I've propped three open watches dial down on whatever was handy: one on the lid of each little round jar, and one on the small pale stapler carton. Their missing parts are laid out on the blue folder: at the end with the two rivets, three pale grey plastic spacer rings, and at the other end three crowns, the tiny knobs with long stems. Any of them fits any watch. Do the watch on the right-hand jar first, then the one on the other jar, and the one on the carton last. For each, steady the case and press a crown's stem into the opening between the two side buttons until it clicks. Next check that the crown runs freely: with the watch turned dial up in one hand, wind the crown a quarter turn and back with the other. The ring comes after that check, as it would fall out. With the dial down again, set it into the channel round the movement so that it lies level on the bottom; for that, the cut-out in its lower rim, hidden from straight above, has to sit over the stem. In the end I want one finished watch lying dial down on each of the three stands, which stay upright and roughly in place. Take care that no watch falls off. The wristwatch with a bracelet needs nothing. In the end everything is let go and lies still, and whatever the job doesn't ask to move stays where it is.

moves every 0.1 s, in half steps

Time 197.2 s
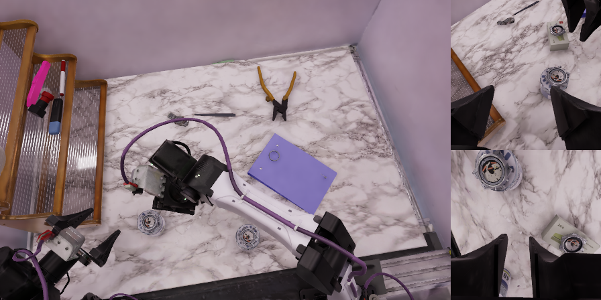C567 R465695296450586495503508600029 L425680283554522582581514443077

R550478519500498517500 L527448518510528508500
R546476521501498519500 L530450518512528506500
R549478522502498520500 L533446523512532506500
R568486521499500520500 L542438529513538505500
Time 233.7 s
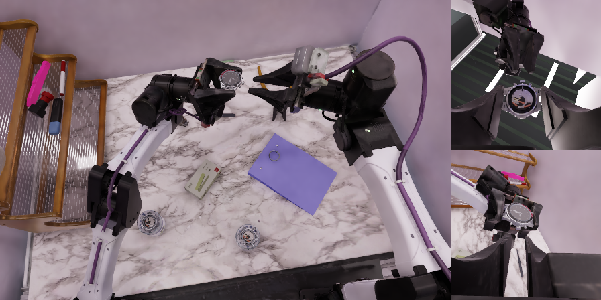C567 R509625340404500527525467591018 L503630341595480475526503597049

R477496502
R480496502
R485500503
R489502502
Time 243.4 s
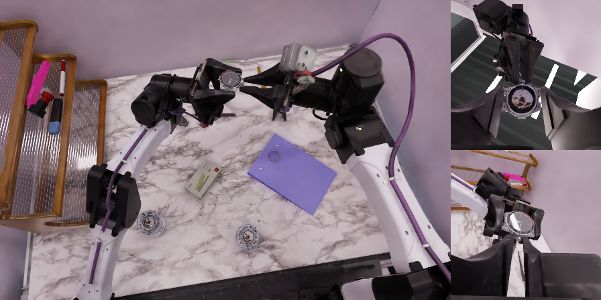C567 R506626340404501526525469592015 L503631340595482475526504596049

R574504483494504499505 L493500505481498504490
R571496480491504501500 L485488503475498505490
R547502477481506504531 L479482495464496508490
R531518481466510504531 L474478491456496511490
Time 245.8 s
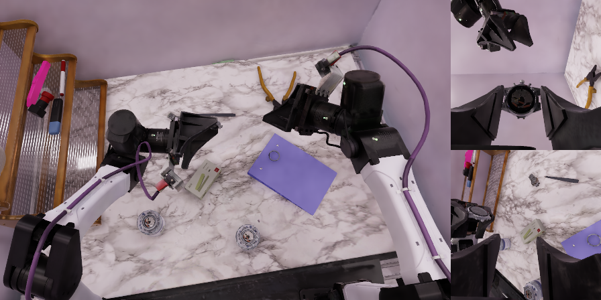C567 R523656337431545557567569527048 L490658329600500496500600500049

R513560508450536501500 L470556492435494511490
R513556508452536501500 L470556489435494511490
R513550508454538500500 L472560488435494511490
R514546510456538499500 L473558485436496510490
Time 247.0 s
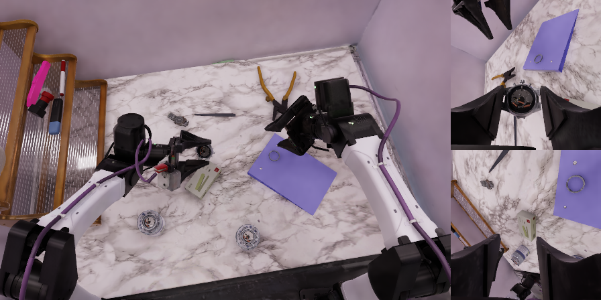C567 R527678337460580545561560448048 L486679323599513498489570429049

R520546511465546488500 L481568486431496509490
R521546510465546485500 L483570490431496509490
R523546508467546484500 L485566493432496508490
R522548507466546482500 L485560496434496507490
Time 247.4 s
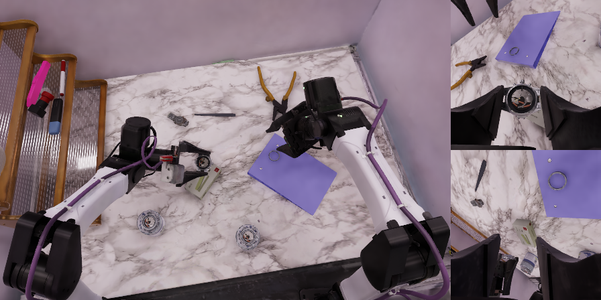C567 R529686337474590536549545425048 L484690320598519495488542410049

R523552506466546479500 L487554495436496506490
R523554506467548477500 L487554495436496506490
R527556503469548473500 L488556494443496505490
R527554501471548472500 L488558496449496504490
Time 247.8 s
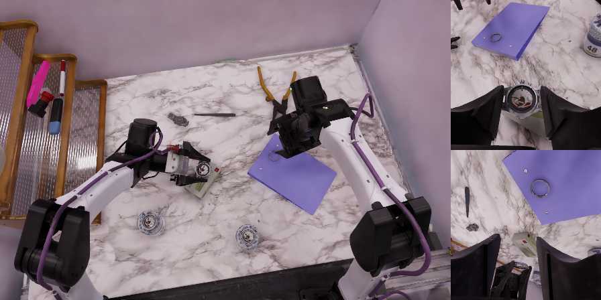C567 R530694338488596525536528411048 L484699319597523492488516402049

R529554500473548468500 L491556497460498501490
R532556500473548465500 L493552500470498499490
R533558499477546463500 L495536503481500496490
R534554496479542463500 L495522506489500495490
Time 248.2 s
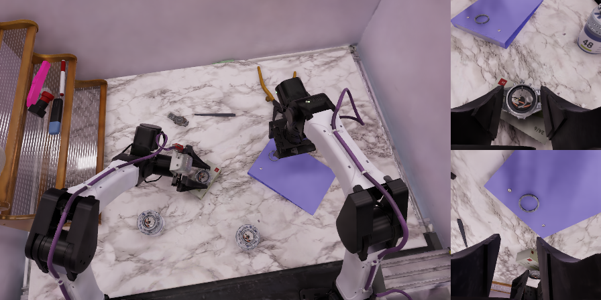C567 R531701339503599516521515403048 L484707317596525490489503401049

R532542493486532469500 L496510508494500492490
R528532495490524475500 L496502508497500492490
R525524497494516480500 L496502508497500492490
R523524498493512483500 L495502506495500493490
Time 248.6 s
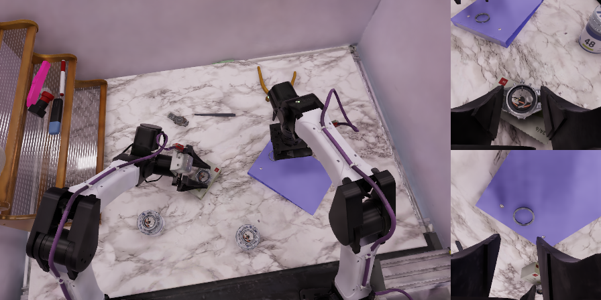C567 R533708339514599509509508401048 L484708318596525490489503401049

R519526499494508485500 L493504505494500492490
R518524497495506486500 L495504503494502492490
R515518497496504488500 L495502503495502493490
R515518497496502488500 L497498499495502493490
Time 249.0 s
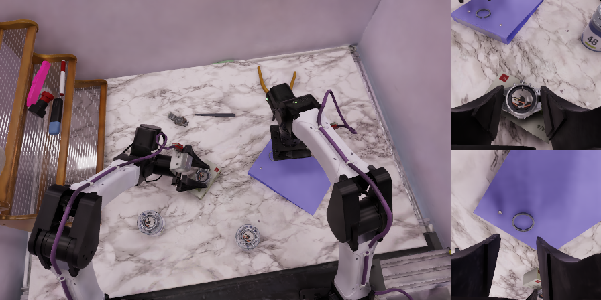C567 R533710339516598508506507400048 L483709319596525491490501400049

R515526497495502489500 L502490499498504494490
R514526495495500489500 L503484498500504493490
R514526493493500490500 L503488501
R515522494496500491500 L501490502
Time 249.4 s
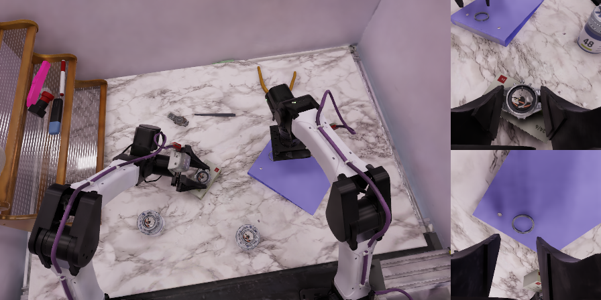C567 R533711339517598508505507400048 L483709318597522489489500401049

R514520493496500491500 L501494504
R514518493494500492500 L501498504
R515516494496500491500
R513514494494500492500
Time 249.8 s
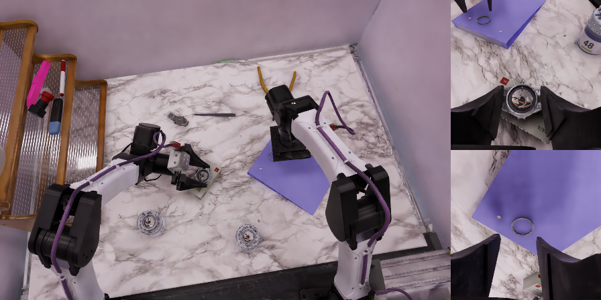C567 R534712339519598507505507400048 L483708319597521489489501401049

R511512495495500493500
R507508495
R503500498
R502496496
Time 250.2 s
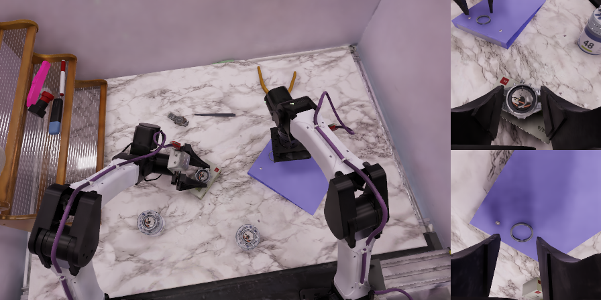C567 R535714339521598507506505400048 L483708319597521489489501401049

R501496497
R501496497
R501496497
hold
hold
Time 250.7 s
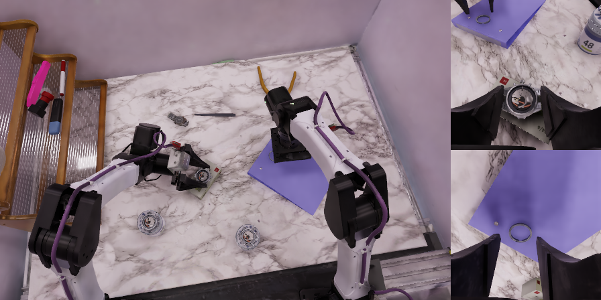C567 R535714338521598506506505400048 L483708319597521489489501401049

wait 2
R498496501
R498496501
R498498501
R498498501
R499498503
R498498501
R498498501
R498498501
R497502502 L500502500
R494508502 L500504500
R493514500 L500508500
R493518500 L500512500
R492520498 L500512500
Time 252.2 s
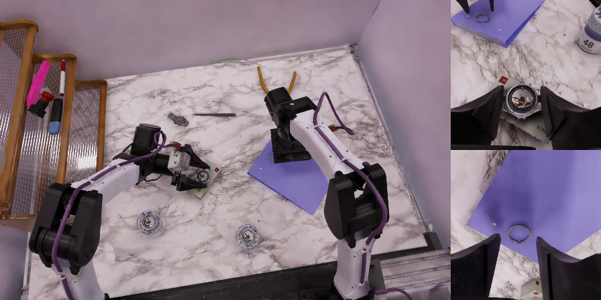C567 R535714338521598505506504400048 L483709318597521489489500401049

R493522500 L500512500
R493522500 L500512500
R494524502 L501512502
R494522499 L501512502
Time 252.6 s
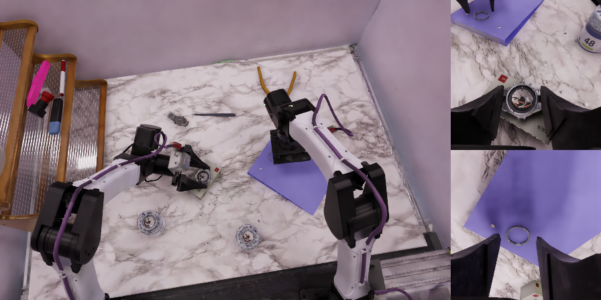C567 R535715338521598505506504400048 L483710319597521489489499401049

R496518501 L500510500
R494518499 L500506500
R496516498 L499504498
R496516498 L499504498
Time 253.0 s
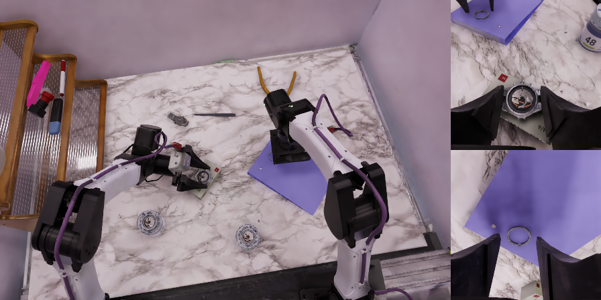C567 R535716338521598506506505400048 L483710319597521489489500401049

R496516498 L499504498
R496514498 L499504498
R497512499 L501504497
R497510499 L499506496
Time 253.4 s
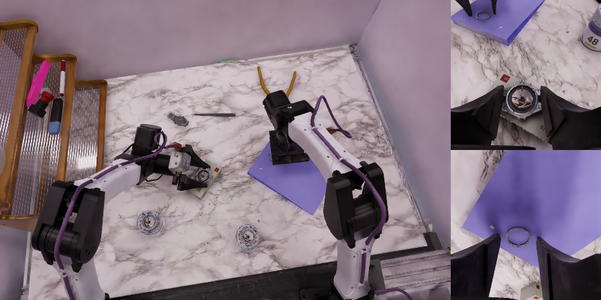C567 R534717338521598506506505400048 L483710319597521489489502401049

R499508498 L498506494
R499504498 L498504494
L499502496
hold
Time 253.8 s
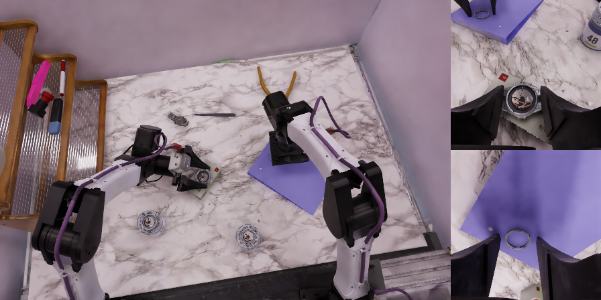C567 R534718338521598506506505400048 L483711319597521489489501401049

hold
R500498500500500500479 L501500497498500501529
R500498500500500500479 L499500498498500501529
R500500500500500500485 L499500498498500501527
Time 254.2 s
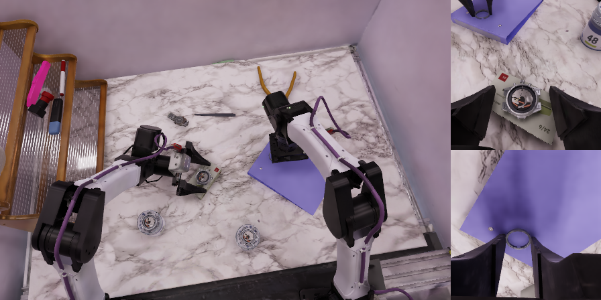C567 R534718338521598506506505400033 L483711319597521489489501401075

R500498500500500500495
R500500500500500500495
R500498500500500500494
R498498501500500500504
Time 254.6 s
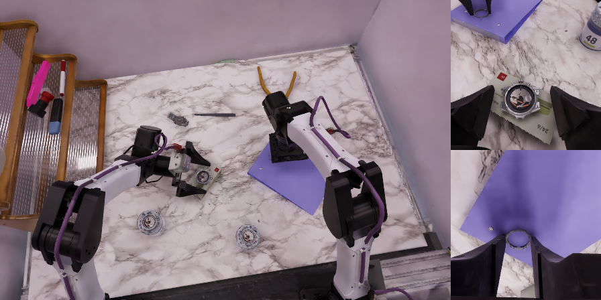C567 R534718338521598506506505400033 L483711318597521489489500401077

R498500501
hold
hold
L501496502
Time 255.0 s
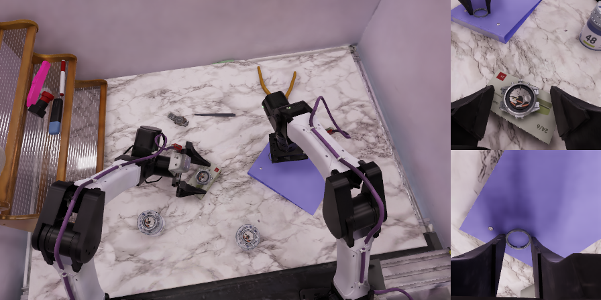C567 R534718338521598506506505400033 L483711318597522489489500401077

L501496502
L501496502
L501496502
L501496502
L501496502
L501496502
L501496502
L501496502
L501496502
L501496502
L501496502
L501496502
L501496502
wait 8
R500494500 L501492502
R500488500500498500500 L499488503
R493478497503488501500 L501476502
R488468494503480501500 L501466502
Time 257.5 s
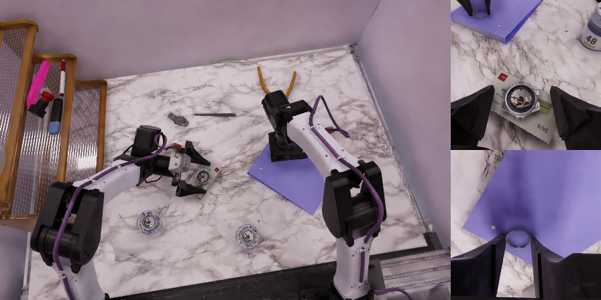C567 R534718338521598506506505400033 L483710319597522490489501401077

R478462489504464499500 L500454500
R469456487509452499500 L500448500
R465450488512444499500 L492448496497498502500
R464444491516440499500 L485454489495494503500
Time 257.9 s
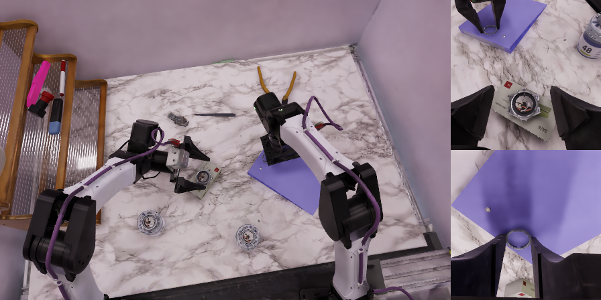C567 R528716336520598510526504403033 L483702319597522491490503401077

R469444490517440500500 L470462477493488507500
R472448490518440497500 L456468467490482510500
R472452490518438497500 L438482453486476515500
R470454492518436497500 L432492447483474517500
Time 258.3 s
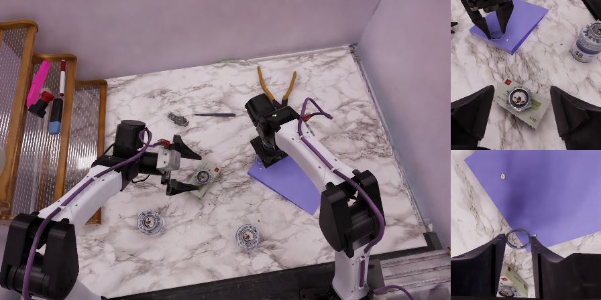C567 R523713334515597519551509414033 L477693316597525499498505400077

R470456492518436497500 L431498446481472518500
R471454493519438499500 L431500446481472518500
R468456493519438499500 L431504446479472519500
R467456491519438499500 L432506445479472519500
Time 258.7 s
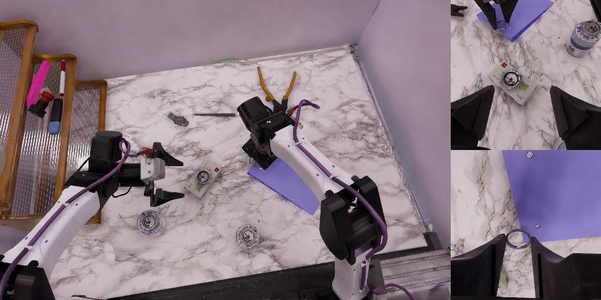C567 R518711333510596526572511432033 L468687309594532512511505401077

R464456491518436502500 L429506442478470520500
R463456492518436502500 L424508436475470520500
R467458494518440502500 L421506435475470520500
R468460496518444502500 L422506433475470520500
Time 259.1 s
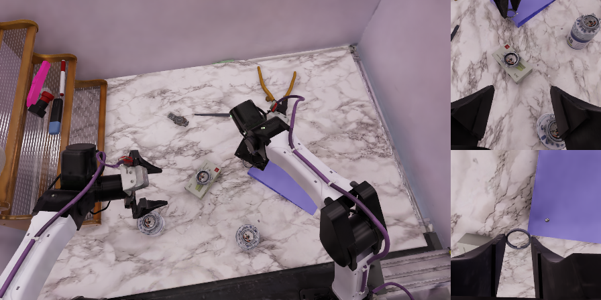C567 R513709331503595532588513454033 L457681303588540526526504404077

R473462497517452503500 L433514435476476519500
R473462497516454506500 L433518432476476519500
R473462497516454506500 L432518433476476519500
R473462497516456506500 L431518436476476519500
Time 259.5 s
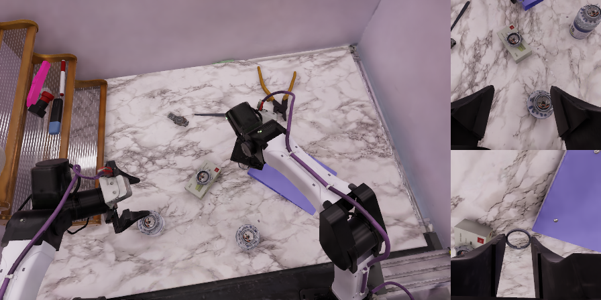C567 R509709330496594534595513473033 L446677295580548537540504408077

R471460496518454505500 L431512436476476519500
R468460496518452505500 L431506436478474518500
R471462496518456505500 L439500443480476516500
R468460496519452506500 L437490444483476517500
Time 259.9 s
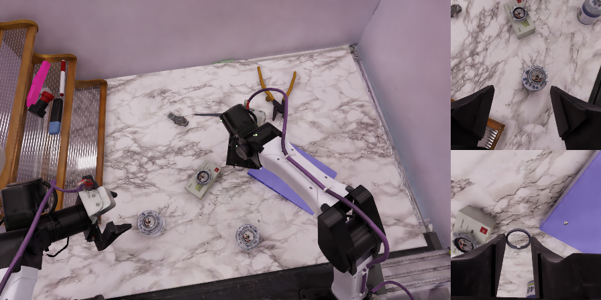C567 R505708329490593534599514492033 L436675287569556546553503415077

R465460495519448506500 L437484444481474515500
R461460493520442508500 L447492452480478514500
R457460494522438507500 L462498458480484509500
R455460495522436507500 L483508473483494504500
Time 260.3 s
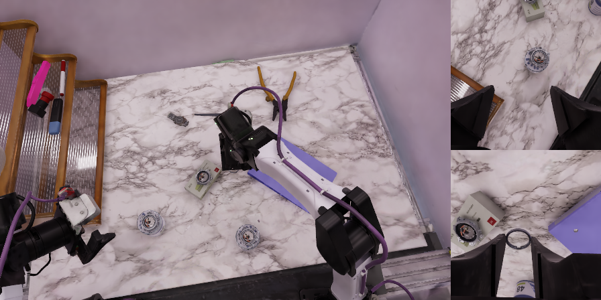C567 R500708327481592533598514517033 L429672281559562552563504423077

R455462495522436507500 L491512484486498500500
R455464495522436507500 L494512492490500500500
R453464496523436508500 L498508497493502500500
R450466498521436510500 L496508498493502500500
